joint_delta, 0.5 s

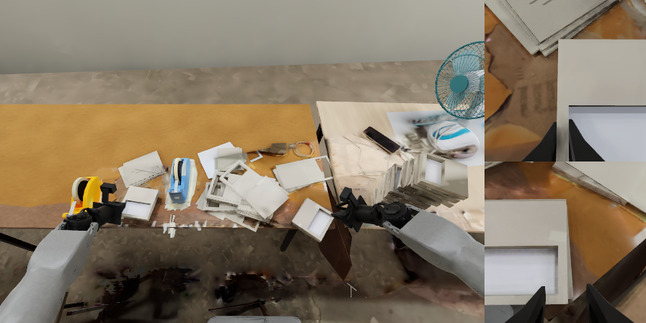R joints -10 -56 47 88 -31 -15 24, 493 -276 69, 40 52 -76, 80 -60 0, 35. L joints -9 40 -4 -74 29 24 16, 522 517 45, 65 -10 -76, -16 -99 0, 9. Torso joints -37. Base. Head 0 56. Camera 159 61 887, 56 0 -83, 0 -100 0

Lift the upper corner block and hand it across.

R493515507485507505507501 L504498497516497490505491 B500500500
